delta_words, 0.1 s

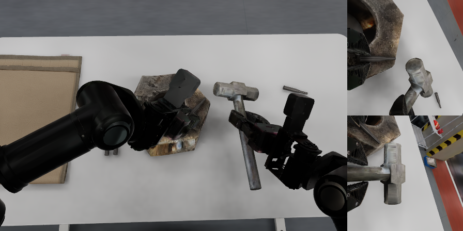R 193 777 365, -30 60 74, 93 37 7, 30. L 63 779 365, 42 77 48, 76 0 -65, 13. Camera 864, 2 91 42, 100 -2 0

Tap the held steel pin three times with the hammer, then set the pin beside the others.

R left 14 up 38 away 4 tipaway 1 ccw 1 tipleft 10 close 30 L left 1 down 2 near 1 tipaway 0 close 13
